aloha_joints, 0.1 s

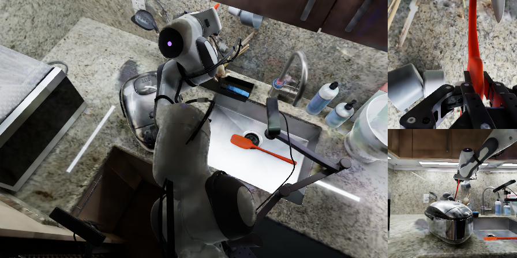R joints 4 51 -53 -70 2 160 52, 778 -485 394, 45 -74 -50, 89 43 17, 16. Camera 245 -1 1008, 34 -27 -90, -62 -78 0
[0.074, 0.894, -0.921, -1.214, 0.040, 2.798, 0.901, 0.19]

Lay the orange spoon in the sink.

[0.092, 0.868, -0.921, -1.257, 0.017, 2.802, 0.883, 0.00]
